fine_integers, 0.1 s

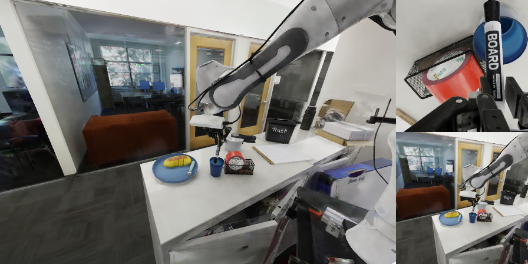R 560 -54 192, -12 -25 -96, 99 1 -12, 16. Camera 323 506 500, 49 -78 -39, -84 -55 3
56010,-5439,19247,21035,21652,-4052,1552

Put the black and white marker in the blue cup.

56007,-5444,19240,21025,21670,-4030,27
